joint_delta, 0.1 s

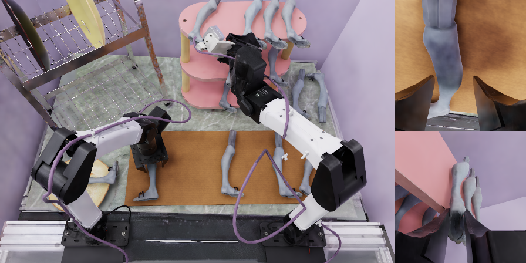R joints 33 92 79 15 34 -65, 466 -142 383, 100 -1 3, -3 -44 90, 21. L joints -33 95 56 -46 -6 -51, 224 146 33, 14 2 -99, 32 -95 2, 56. Camera -184 19 944, 52 -2 -86, 0 -100 3

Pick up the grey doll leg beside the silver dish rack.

R495504491515494500479 L502507487503500507500
